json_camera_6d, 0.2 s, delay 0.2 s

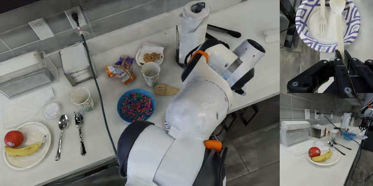R 253 56 936, -32 60 73, -38 -79 49, 10. Camera 954, -12 -48 -87
{"arm": {"position": [0.253, 0.056, 0.936], "rotation": [-0.870, 0.120, -0.478, -0.375, -0.790, 0.486], "gripper": 0.010}}

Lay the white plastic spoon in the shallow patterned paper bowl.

{"arm": {"position": [0.262, 0.073, 0.959], "rotation": [-0.872, 0.113, -0.477, -0.371, -0.788, 0.491], "gripper": 0.000}}
